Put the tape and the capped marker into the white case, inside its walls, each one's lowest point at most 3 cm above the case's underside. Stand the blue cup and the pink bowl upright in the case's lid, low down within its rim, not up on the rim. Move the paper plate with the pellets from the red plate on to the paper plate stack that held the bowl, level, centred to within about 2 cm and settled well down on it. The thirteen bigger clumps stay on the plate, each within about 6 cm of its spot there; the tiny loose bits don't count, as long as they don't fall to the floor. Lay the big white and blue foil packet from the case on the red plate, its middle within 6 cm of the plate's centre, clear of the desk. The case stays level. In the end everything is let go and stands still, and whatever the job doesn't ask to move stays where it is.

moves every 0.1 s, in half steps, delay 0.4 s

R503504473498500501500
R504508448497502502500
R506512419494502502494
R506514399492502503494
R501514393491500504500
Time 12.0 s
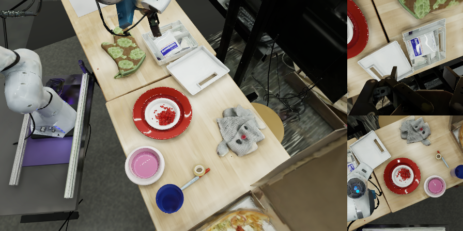C563 R483664429514595528481475595088e360590373

R494508418492500503500
R491506420492498503500
R489506417491498504500
R488508405491500504500
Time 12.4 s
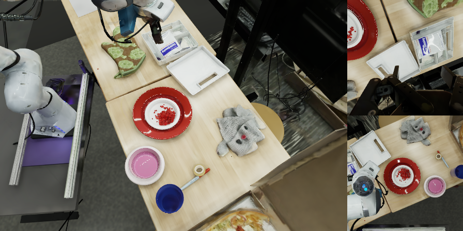C563 R486666418514596525484477596081e360590372

R488506419492500503500
R489506417494500505493
R488506412492498506493
R489508404491498504495
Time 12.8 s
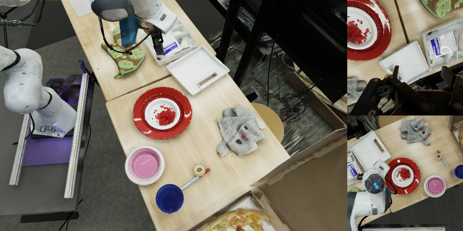C563 R487668406513597522486480597081e361590372

R490506421492498503500
R491506420494498505500
R490508415492498506500
R493510406492500506500
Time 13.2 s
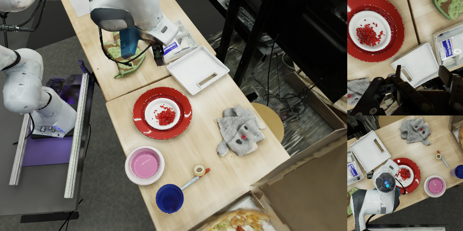C563 R488669396512597520487482598074e361590371

R495508422492500506500
R498510420492500506492
R500510416492498506492
R503512406492498506495
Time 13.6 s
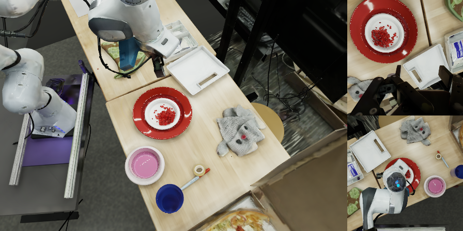C563 R488671382512598516489485598074e361590370

R502508422493498508500
R504506418493498508500
R508504415492498506500
R508506405490500507500
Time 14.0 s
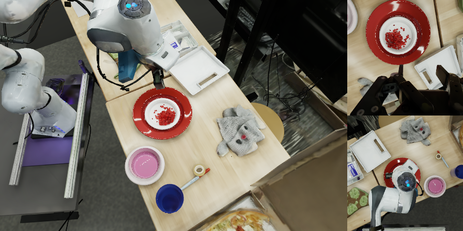C563 R488673372511598514491487599066e362590370

R507504421492500506500
R507504418493500508492
R508504415493498508492
R508506405493498508495
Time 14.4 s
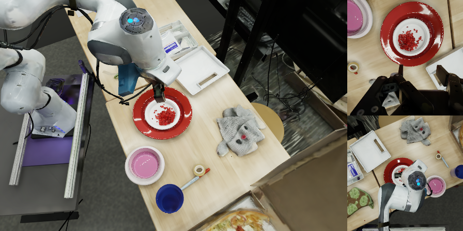C563 R489675358510599510492490599066e365590369

R507504421493498508500
R506504416493500508500
R506504414493500508500
R507506404491500509500
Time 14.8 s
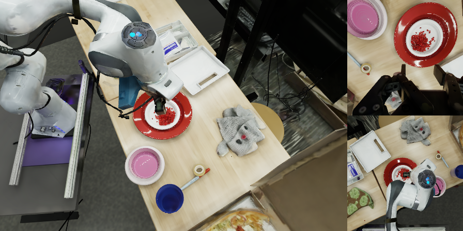C563 R490676348509599508493493600058e367590368

R506504419493498508500
R507506418493498508492
R509506414493498508492
R509506404491500509494
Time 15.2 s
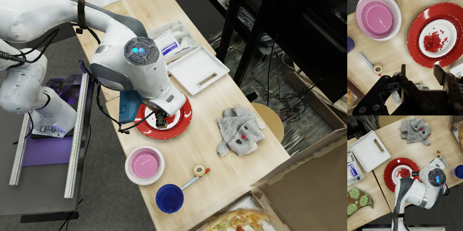C563 R490678337508600505495495600058e372591367

R507504418493500508500
R508504415493500508500
R508504413493498508500
R510506401490498507500
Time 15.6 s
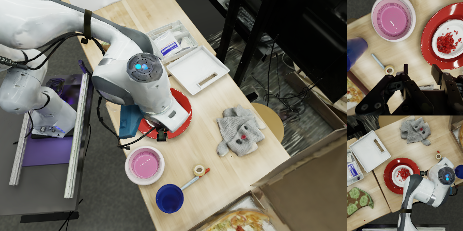C563 R491680323506600502496498600050e377592365

R507504418493498508500
R509506414493500508492
R510506416493500508492
R510504416493500508495
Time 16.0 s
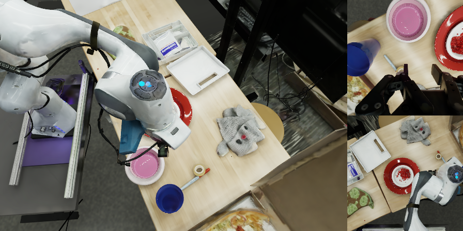C563 R492682313505600499498501600050e382593364

R510504421493500508500
R508500443495498506500
R507500453496498505500
R505498459496498505500
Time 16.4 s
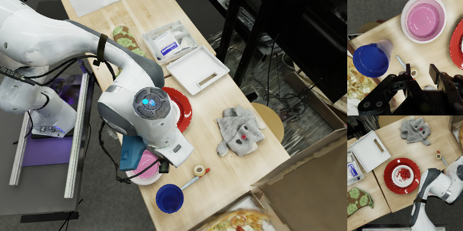C563 R493683301504600496499504600042e387594362

R505496462
R503496463
R504496468
R503496470
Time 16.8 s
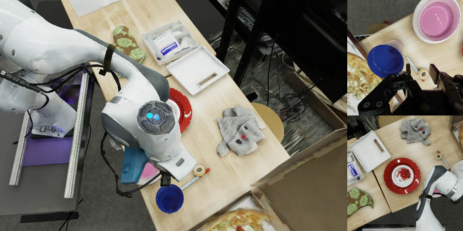C563 R494685293502600494500506600042e392596360

R503496473498498504500
R501496474
R502496479
R501494484
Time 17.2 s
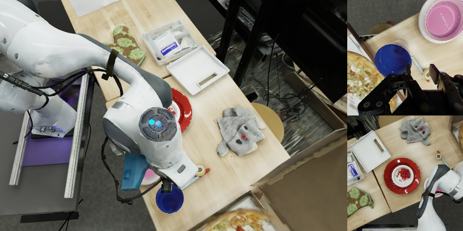C563 R494685288502600492500508600042e394597359

R502494489
R501494492
R500494493
R500494493
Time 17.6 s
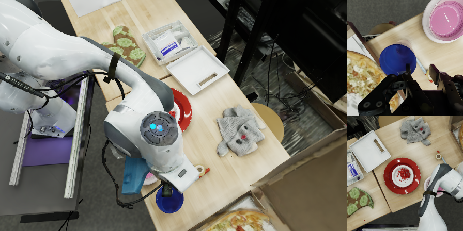C563 R495686286501600491500509600042e395598358

R498494494
R499496496
hold
hold
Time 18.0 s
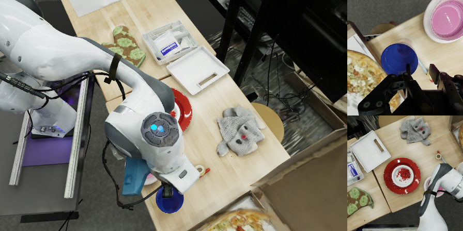C563 R495685286501600491500509600042e396598358

hold
hold
hold
hold
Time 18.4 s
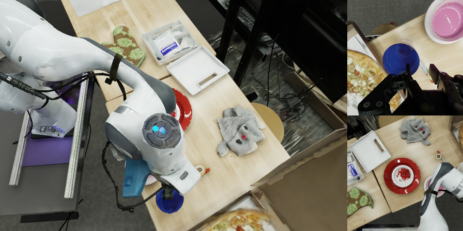C563 R495685285500600491499509600042e397598358

hold
R500520503
R502540503
R502564503
R504580502
R506572501
R506560501
R506538501
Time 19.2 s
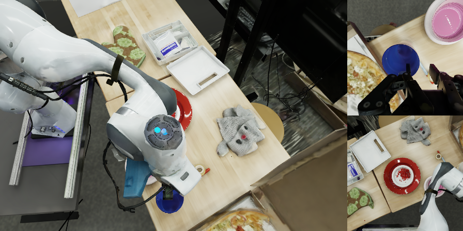C563 R494688285498600492499508600042e398599357

R506522501498500494500
R504512502500500493500
R504506502500500493500
R504506502500500493460
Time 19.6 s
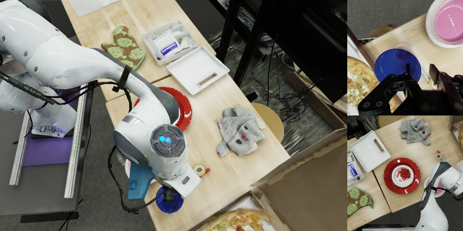C563 R494697285497600492499508600042e401600357

R504506502498500494460
R505506504498500494462
R504506505499500496472
R502502506499500496483
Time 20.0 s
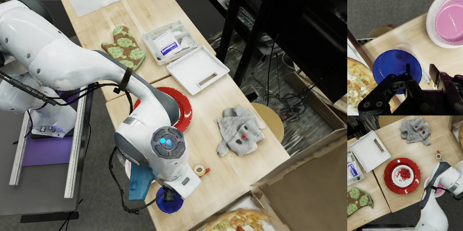C563 R494698285497600493499507600038e401601357

R499498506500500497493
R498498504500500497495
R498498504502500499495
R498498504500500500495
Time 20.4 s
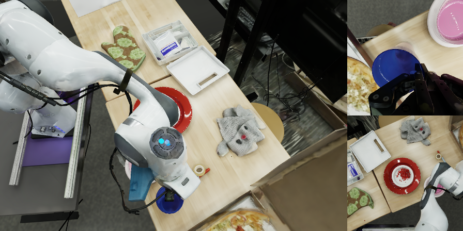C563 R495699285499600492499508600005e401601357

R500498503
hold
hold
hold
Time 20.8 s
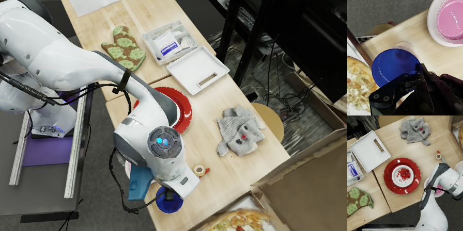C563 R495699285500600492499508600005e400600357

R499474498
R499450498
R499420498
R496398498
R493418498
R492446496
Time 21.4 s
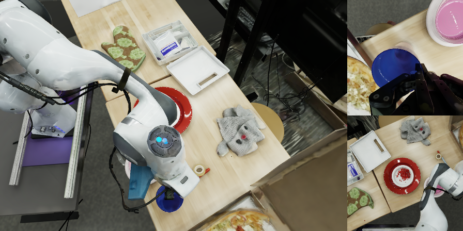C563 R495698285501600492499508600005e399600357

R492478496499500508495
R492496493499500508495
R494502492499500508495
R499500491498500507495
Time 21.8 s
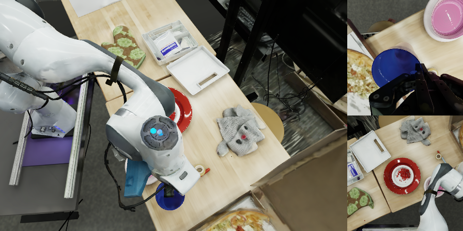C563 R496685286504600493499508600005e396598358

R503500490
R504500492
R504500495
hold
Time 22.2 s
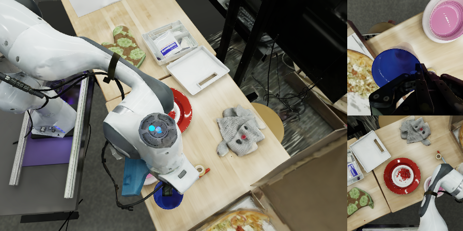C563 R495685286502600493499507600005e395598358

hold
hold
hold
hold
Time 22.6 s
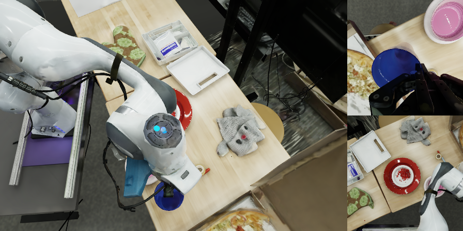C563 R495685285500600492498508600005e397599358

hold
hold
R506500528
R513500552500496500495
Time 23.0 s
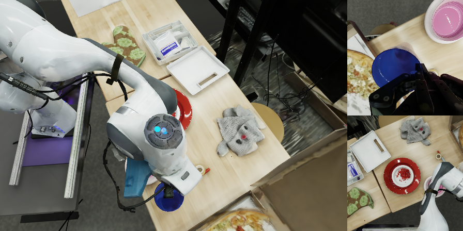C563 R495685285500600492499508600005e397599358

R518500579500494500495
R519500597500492500495
R516500607502490499495
R513498609502490499495
R509498607502490499495
R508498606502492499495
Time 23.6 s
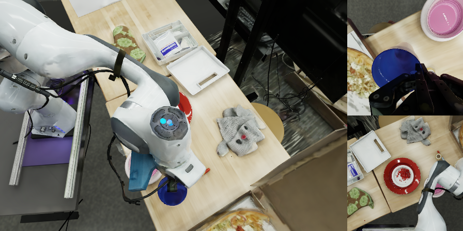C563 R499685292499600491497509600005e397598359

R500498579502494499495
R500500579500494497495
R502500580500494497495
R505500592500492497495
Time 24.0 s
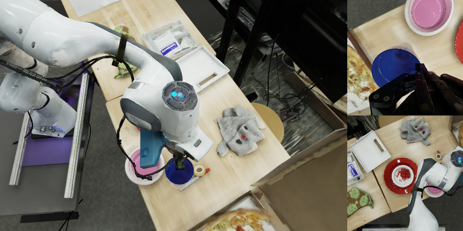C563 R503685307499600491493508599005e396597362

R504500576500492497495
R506500580500492497495
R507500581500492497495
R510500589500492497495
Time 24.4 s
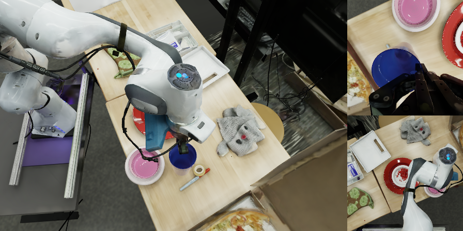C563 R505685318500600492490508599005e395596364

R506500572500494497495
R507500577500494497495
R506500580500494497495
R509500590499492498495
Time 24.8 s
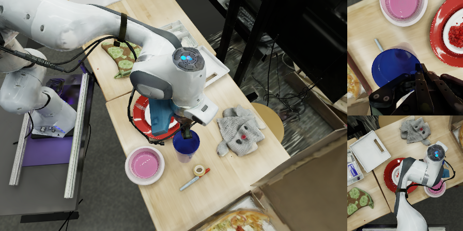C563 R508685330500600492486508599005e394596366

R506500572499494498495
R505500575499492498495
R509500577502492499495
R514500587502492499495
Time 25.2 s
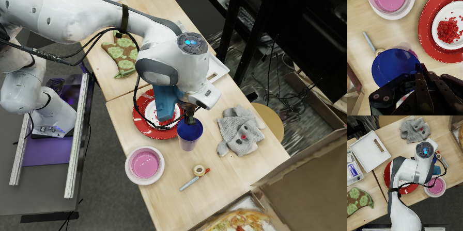C563 R511685341501600492483508598005e394596368

R511500569502494499495
R514500574500494500495
R518500576500494500495
R524500587500492500495
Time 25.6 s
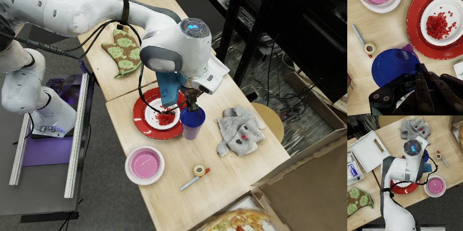C563 R513685353501600492480508598005e395596370

R521502569500494500495
R523504572500494500495
R525504576498494501495
R528504586498492501495
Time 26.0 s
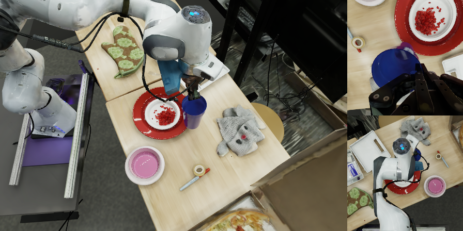C563 R515685364502600492477508597005e395596372

R523504570498494501495
R526504573498494501495
R527504574498492501495
R530502585500492500495
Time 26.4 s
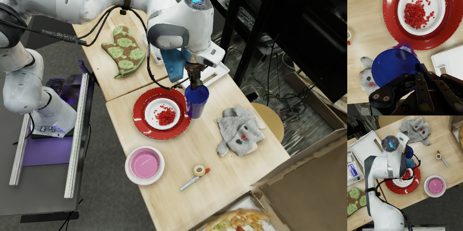C563 R518685375502600492474508596005e397597375

R525502568500494500495
R526504573500494500495
R527504574500494503495
R530504585500492503495
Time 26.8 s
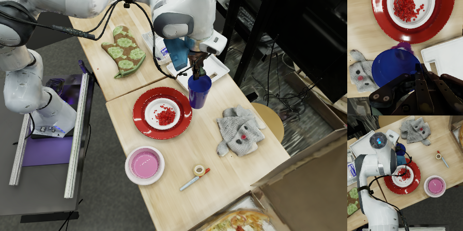C563 R520685387503600492470508595005e400599377

R526504570498494501495
R529506573498494501495
R529506578500492500495
R532504588500492500495
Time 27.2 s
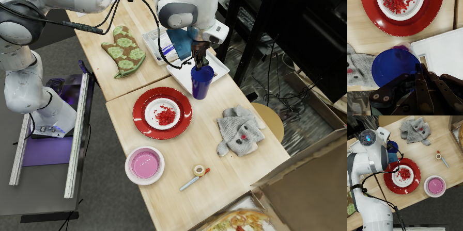C563 R523685398503600493468508594005e404601380

R526504570500494500495
R527504574498494501495
R529504578498492501495
R533504590500492500495
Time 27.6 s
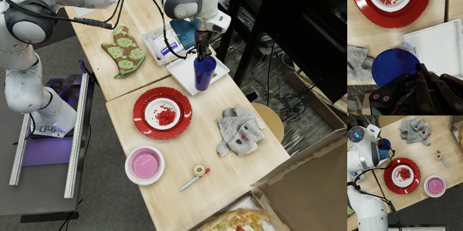C563 R526685409503600493464508593005e408604383

R529504573500494500495
R531506576501494502495
R530506579500494503495
R536504590500492500495
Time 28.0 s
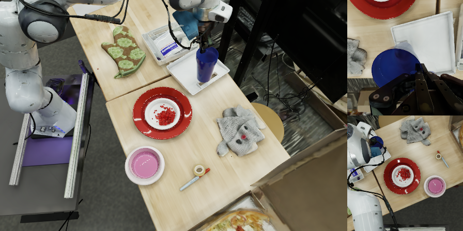C563 R529685420504600492461508592005e412607387

R531506574500494500495
R529520570500494500495
R528532562
R527534554500494500495
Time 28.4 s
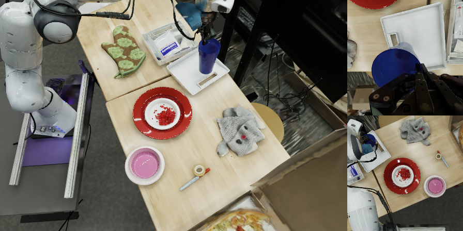C563 R531685429503600493459508591005e416611391

R521542539
R516544525
R512540513
R511534509
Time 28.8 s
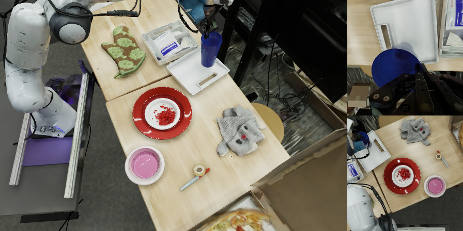C563 R534687439504600492457508590005e421617395

R513528511
R513520511
R513522511
R511524509
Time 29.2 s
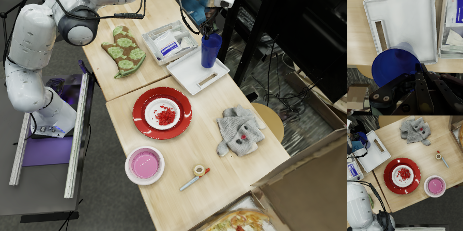C563 R534693442502600491455509589005e423621398

R511526509
R509528509
R508524507
R508518507
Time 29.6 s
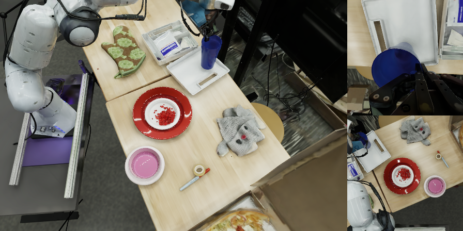C563 R535695442502600491455509589005e424622398

R506514505
R506510505
R506510505
R506510505
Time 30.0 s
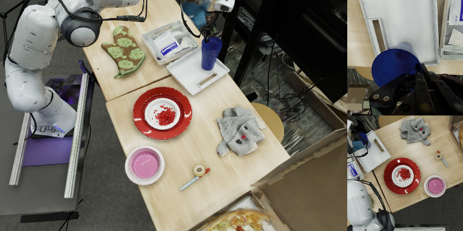C563 R535697442502600491455509589005e424622398

R504510505
R501506502
hold
hold
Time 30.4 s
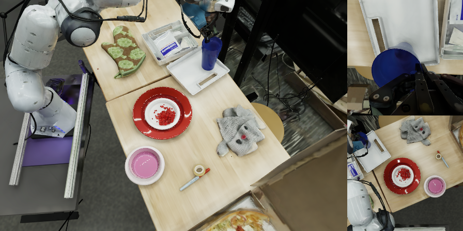C563 R536698443503600492455509589005e424623398

R497496500
R497496500
R497496500
R497496500
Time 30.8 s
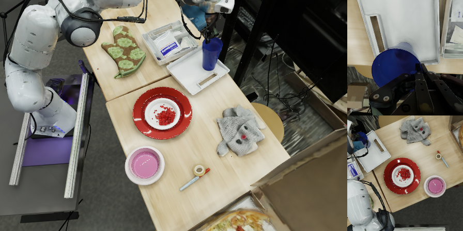C563 R536699443504600492455509589005e424622398

R497496500
hold
hold
hold
hold
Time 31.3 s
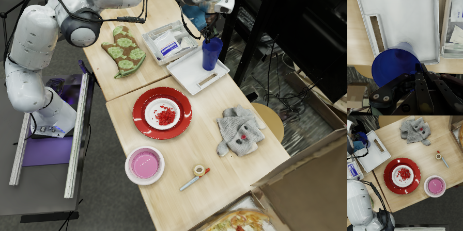C563 R536699443504600493455508589005e424622398

hold
R500472500500500500523
R500442500500500500523
R487412475498502501524
R471392450497506502514
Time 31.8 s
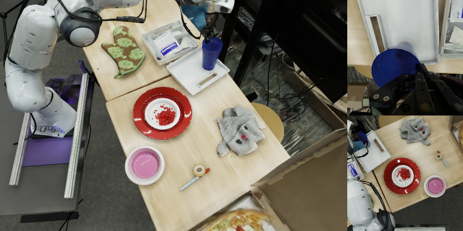C563 R536698443504600493455508589005e424622398

R457418427497506502505
R446452413497508502500
R436486405496506505500
R445506424496504505500
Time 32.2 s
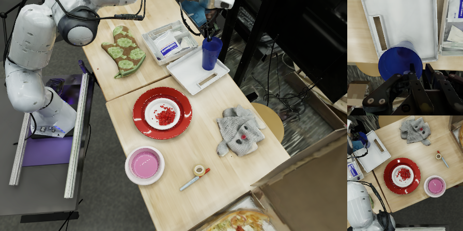C563 R536691442505600493456509589029e422620397

R449518426497504502500
R449522426497504500500
R448524419496506498500
R455518431496506498500
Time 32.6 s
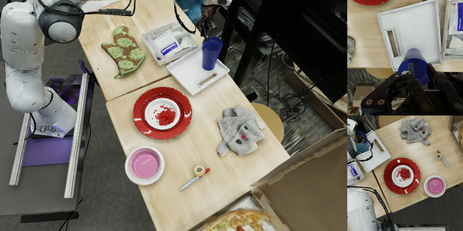C563 R529682429504600491460510591031e415610391

R454514430498506497500
R453514428498506497500
R451518419498508497500
R458514432499506498500
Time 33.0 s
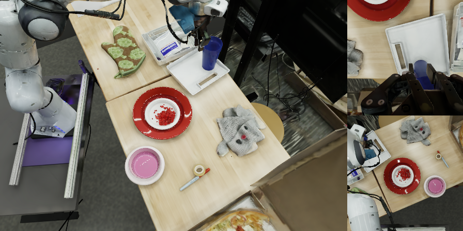C563 R524685420503599489462511592031e409605387

R458514429499506498500
R458514429498506497500
R455516421498506497500
R465512434499506496500
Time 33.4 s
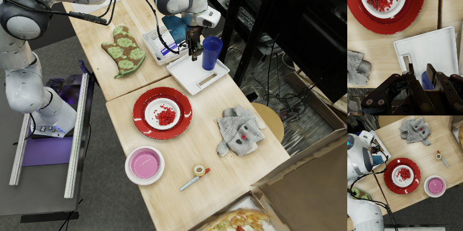C563 R516688408503599487466513593031e401600383

R463510433499506496500
R461510429499506496500
R458512422498506497500
R466510436499506496500
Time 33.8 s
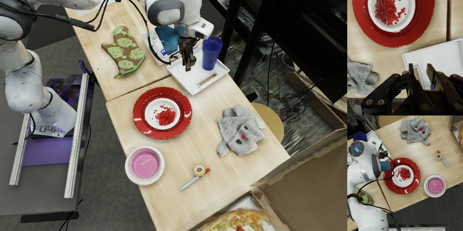C563 R511691399502599486469514594031e396597380

R466510433499506496500
R464510430499506496500
R461510422498506497500
R469506434
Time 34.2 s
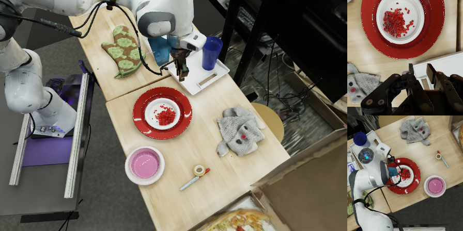C563 R504694387502599484473516595031e389594377

R468506432499504496500
R467508430499504496500
R462510421499506496500
R472506434
